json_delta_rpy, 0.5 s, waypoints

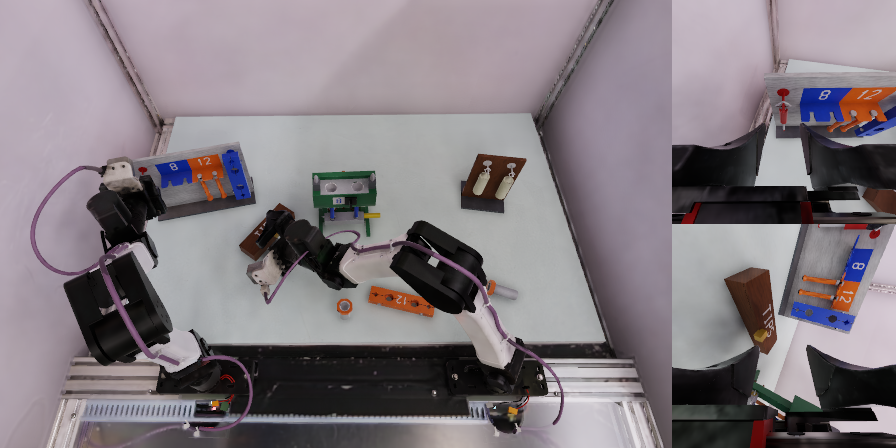R 333 174 82, 53 73 -43, 25 35 90, 75. L 385 478 158, 95 21 -23, 22 -98 -1, 53. Camera -179 16 960, 51 2 -86, 1 -100 -1

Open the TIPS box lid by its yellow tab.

{"right": {"position": {"x": 2.5, "y": 3.4, "z": -12.6}, "rotation": {"roll": 0.0, "pitch": 0.1, "yaw": -0.2}}, "left": {"position": {"x": -0.8, "y": -0.5, "z": -1.6}, "rotation": {"roll": -0.1, "pitch": 0.2, "yaw": 0.0}}}
